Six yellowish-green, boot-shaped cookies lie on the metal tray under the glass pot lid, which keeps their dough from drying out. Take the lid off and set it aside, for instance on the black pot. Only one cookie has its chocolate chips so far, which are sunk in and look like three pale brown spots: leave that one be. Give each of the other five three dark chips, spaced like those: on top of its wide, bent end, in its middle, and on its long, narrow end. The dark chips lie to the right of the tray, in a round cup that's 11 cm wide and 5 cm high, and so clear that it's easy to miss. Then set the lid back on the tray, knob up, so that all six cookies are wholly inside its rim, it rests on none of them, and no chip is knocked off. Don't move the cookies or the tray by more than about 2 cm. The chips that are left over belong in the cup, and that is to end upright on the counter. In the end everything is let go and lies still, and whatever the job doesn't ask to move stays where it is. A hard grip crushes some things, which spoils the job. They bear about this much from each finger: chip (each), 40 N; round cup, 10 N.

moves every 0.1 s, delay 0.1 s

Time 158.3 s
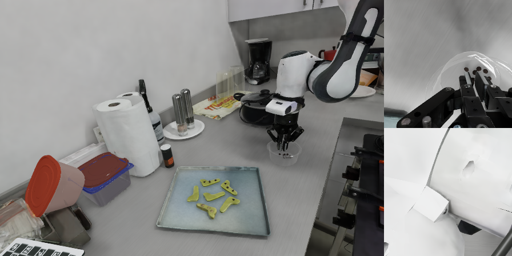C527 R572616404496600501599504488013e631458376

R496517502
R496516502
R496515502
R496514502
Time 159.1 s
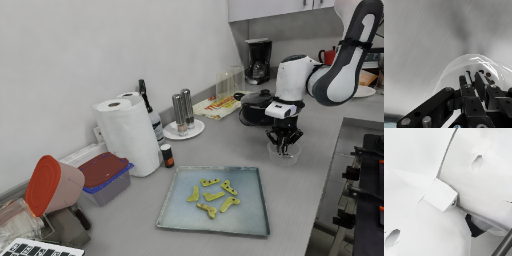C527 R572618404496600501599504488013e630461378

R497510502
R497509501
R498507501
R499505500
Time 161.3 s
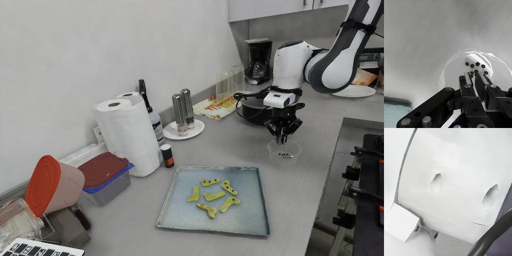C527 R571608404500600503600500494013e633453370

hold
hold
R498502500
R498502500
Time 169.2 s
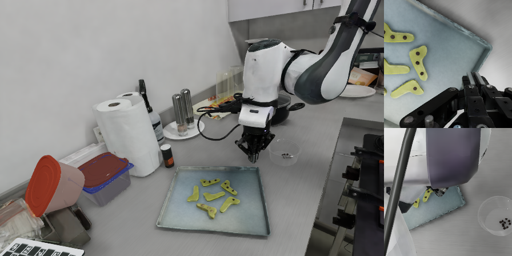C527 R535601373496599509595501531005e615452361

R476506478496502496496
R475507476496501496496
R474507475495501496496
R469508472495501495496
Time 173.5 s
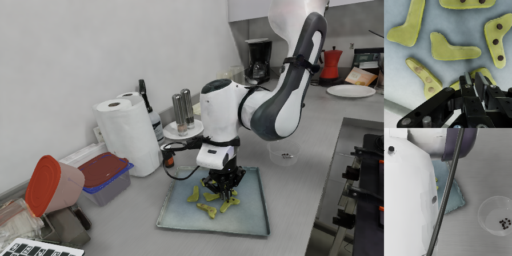C527 R510615353500600500596500529012e595470368

R537461523500509500500
R549472528500512500500
R554482528500513500500
R552487526499514501500
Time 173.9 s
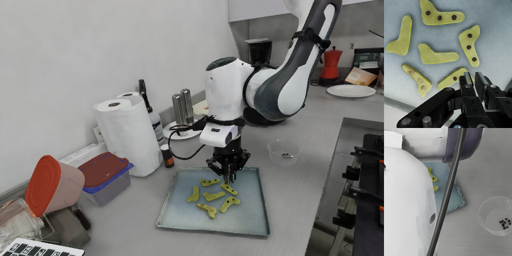C527 R519606362502600501598498519012e603463366

R549489523499514502500
R536490515499511502500
R535490515499511503500
R535489516499513503500
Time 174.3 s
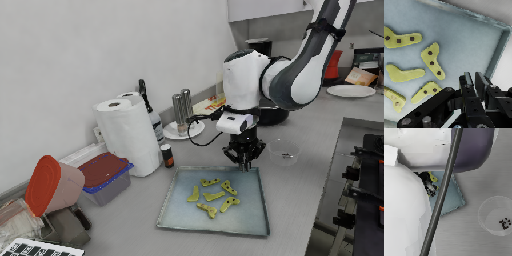C527 R530605369503600500600497509012e610458366

R539489520500514503500
R532490516500511503500
R533490517500512503500
R535490518500512504500
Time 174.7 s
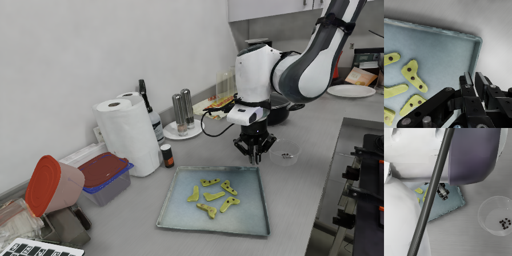C527 R539604375503600500600497498012e615454364

R539490521500514504500
R531491516501510503500
R533491517501510503500
R534491518501511503500
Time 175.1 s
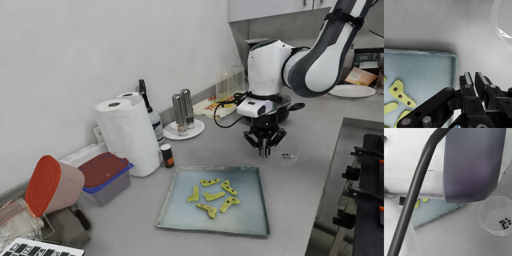C527 R549603381503600499599497486012e620451363

R538490522501512503500
R531491518501509504500
R533491520501509504500
R533492519501510503500
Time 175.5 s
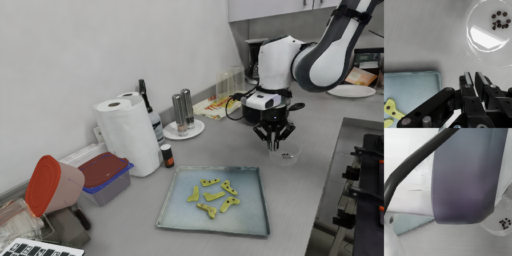C527 R559602388503600499597497474012e625449360

R533493519501510503500
R530493518501509503500
R523500513502507503500
R516506508502505503500
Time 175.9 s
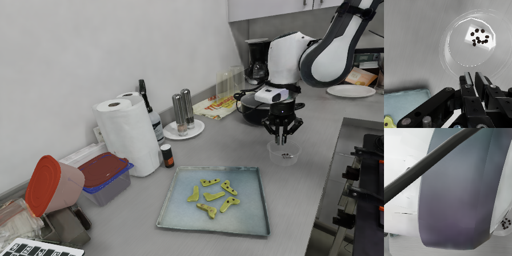C527 R568601394503600498593497465012e628447359

R510509504502503503500
R506511502501502503500
R502511500501502503500
R500512499501502503500
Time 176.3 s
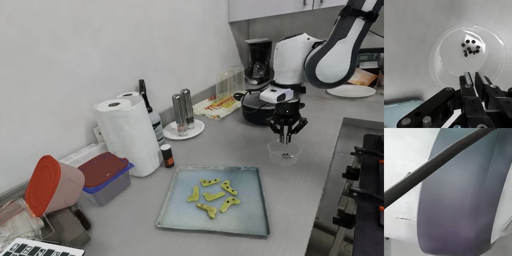C527 R571603396503600499593497463012e629448360

R499512499501502503500
R498512500501502503500
R497510500501502503500
R496508501501502503500
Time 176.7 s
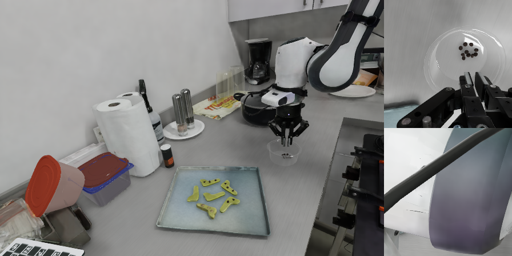C527 R573606396503600499593497462012e629449362

R495505501500501504500
R494503500500501504500
R494502500501501503500
R495502500501501503500
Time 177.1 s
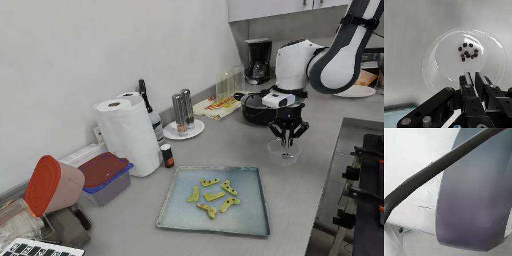C527 R573607396503600499592497462012e628450363

R495502500501501503500
R496502500
R498502499
hold
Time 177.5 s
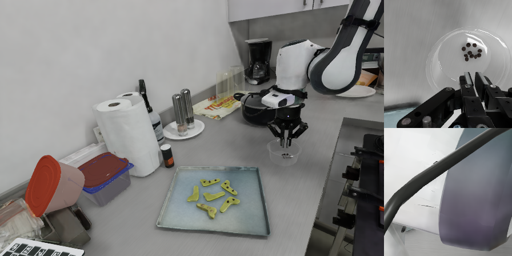C527 R572607397501600500592499461012e628450364

hold
hold
hold
hold
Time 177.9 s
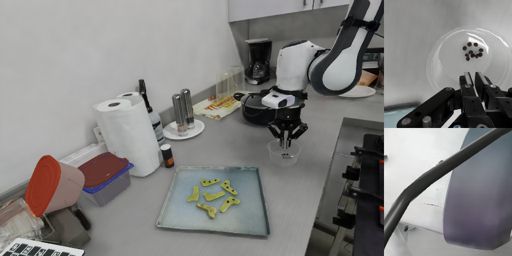C527 R572608396500600500592500461012e628450365

R502508501500504500500
R502517503500507500500
R502523503500507500500
R500526502499505500500
R497521502
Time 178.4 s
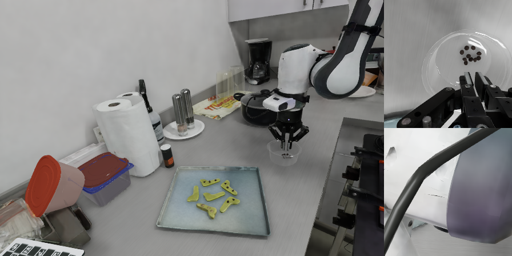C527 R573611397500600501590500456012e627452366

R496518503
R496515503
R497511504
R497510503
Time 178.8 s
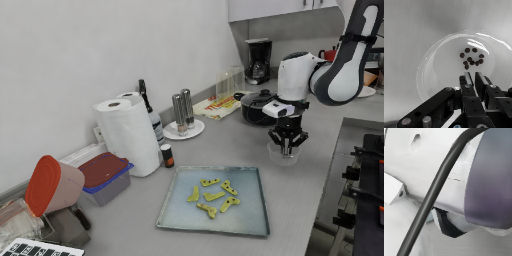C527 R573616396500600500589500454012e624456371

R497510503
R497510503
R497510503
R497509503
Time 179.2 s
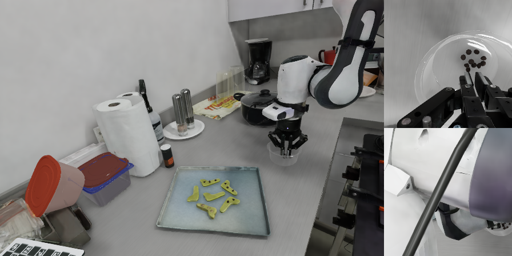C527 R573618397500600500589500454012e623457372

R498508503
R498507503
R498506503
R498504503
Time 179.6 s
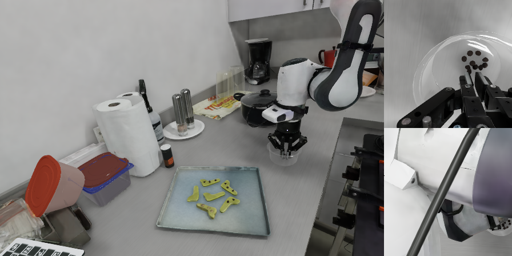C527 R573620397500600500589500454012e622458373

R498504503
R498503503
R498503503
R498502502
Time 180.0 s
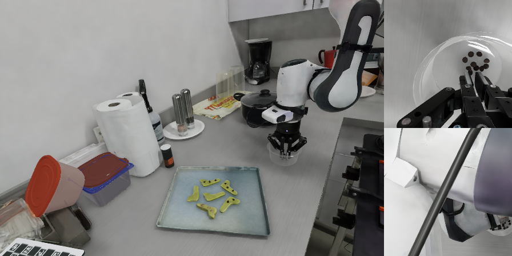C527 R572621397500600500589500454012e621459374

R499502501
hold
hold
hold
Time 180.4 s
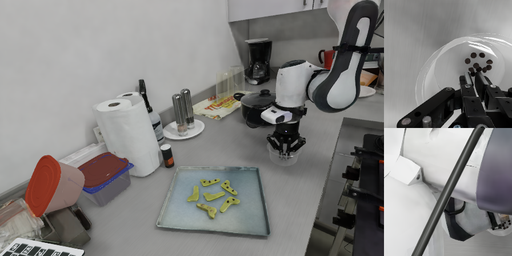C527 R572621397500600500589500454012e621460374

hold
R501499500500500500488
R501499500500500500488
R501499500500500500490
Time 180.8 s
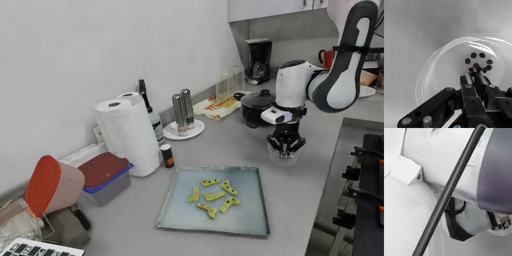C527 R572621397500600500589500454008e621460374

R501499500500500500495
R501499500500500500495
R501499500500500500495
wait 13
R500497500
R500495500
R500475499
R500456498
R498437497
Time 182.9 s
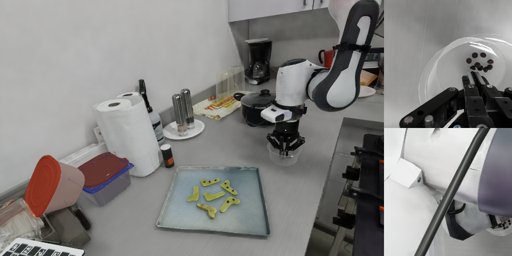C527 R571618398498600499588501453005e624457371

R499425496
R489441490501500497495
R479462483501502496495
R469482478501503496495
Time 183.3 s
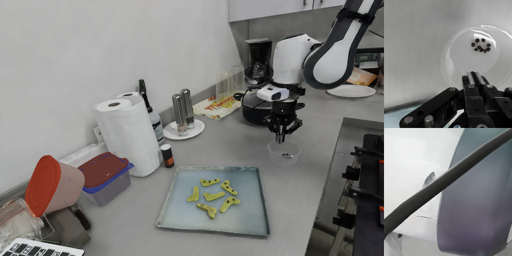C527 R566600397498600501588502452005e629448361

R471493481499504498495
R465499482498505499495
R459502484498506499495
R452504482498507499495
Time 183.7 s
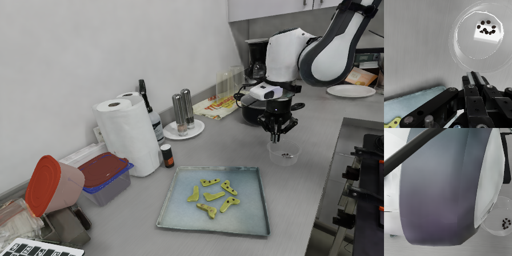C527 R559598392499600502586502450005e626447357

R458505485498506499495
R457507485498506499495
R456509486498506498495
R452510484498507498495
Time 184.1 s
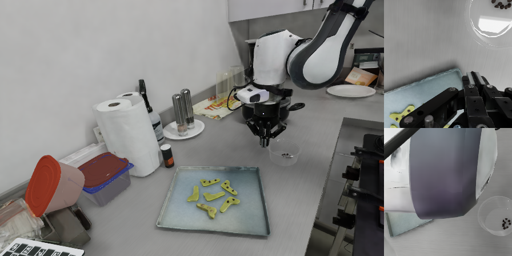C527 R547598386499600501583502445005e621449358

R459510487498505498495
R458510486498505498495
R457511486498506498495
R452511484499507498495
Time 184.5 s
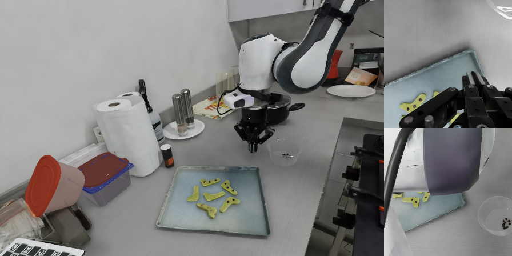C527 R538599382499600501581501441005e616451360

R459511486499505498495
R458511484499505498495
R457512484499506498495
R453512483499506498495
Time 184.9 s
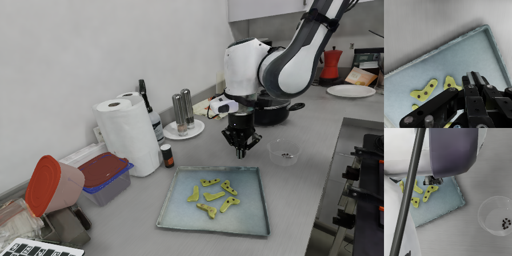C527 R527600377498600500578501437005e610455362

R461512486499505498495
R460513485499505498495
R458513485500506498495
R454514483500507497495
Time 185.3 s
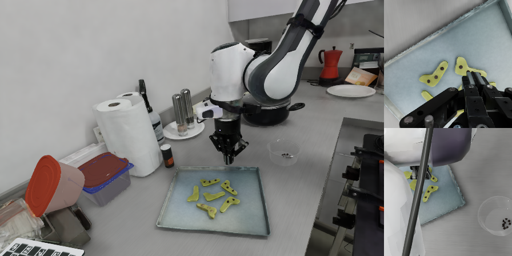C527 R514601372498600500575502433005e603459362

R461513485500505497495
R459514484500505497495
R458514484500506497495
R454515483500507497495
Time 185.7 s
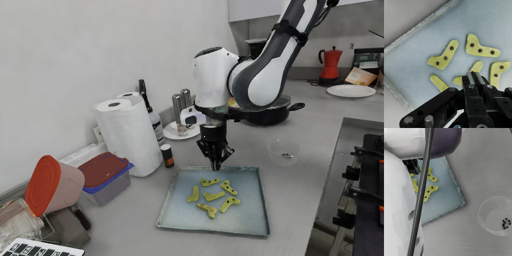C527 R503602367498600500571501430005e597464362

R462514486500506497495
R461520485500506497495
R462524485500506497495
R461527485500506497495
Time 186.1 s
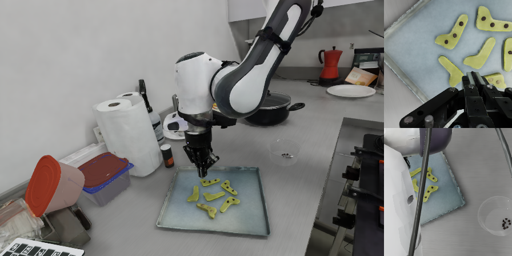C527 R494603363498600500568501427005e591469361

R467526487500505497495
R477530491500504497495
R486532496500502497495
R493532500500502497495
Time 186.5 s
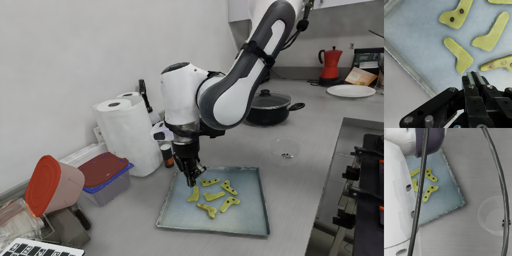C527 R485608359498600499565501424005e584476360

R495530500
R496527500
R495524498
R495522497
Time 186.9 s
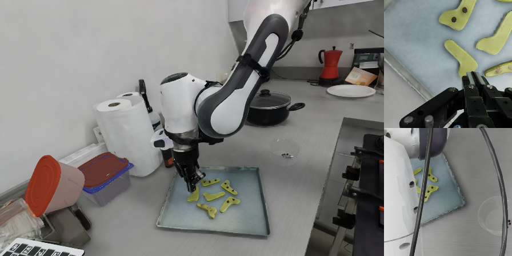C527 R485613359499600499565499424005e582479361

R494521497
R494521497
R495520497
R495517497
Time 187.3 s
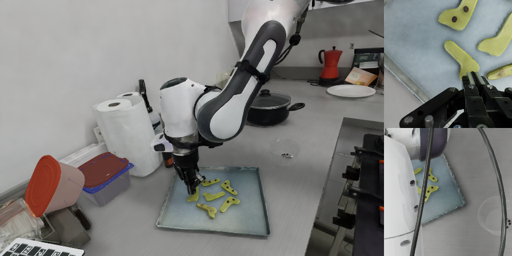C527 R485615359500600499565499424005e581481361

R495515497
R495513497
R495512497
R496512497
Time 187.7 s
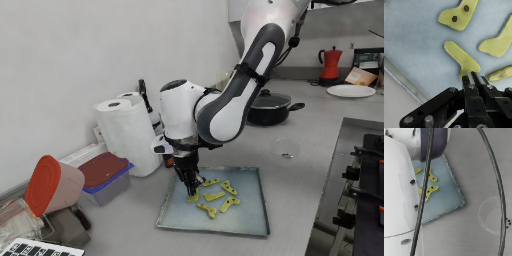C527 R485616359500600499565499424005e580482361

R496511497
R497509498
R497505500
R499501501
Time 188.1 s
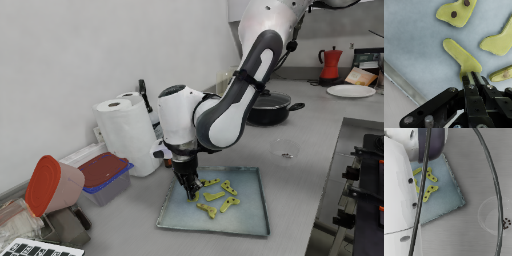C527 R484619358501600500564499423005e579484360

R500499502
R501497501
R501498500
R502498500
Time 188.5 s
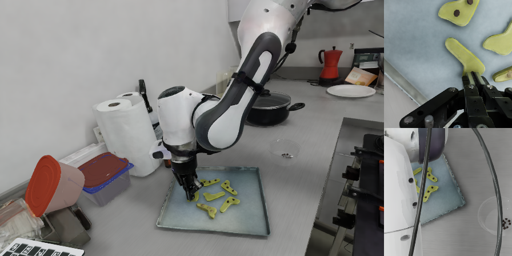C527 R484620359500600500564500423005e578485360

R502498499
R502498499
R502498499
R502498499
R502498499
R502498499
R502498499
R502498499
R502498499
R502498499
R502499500
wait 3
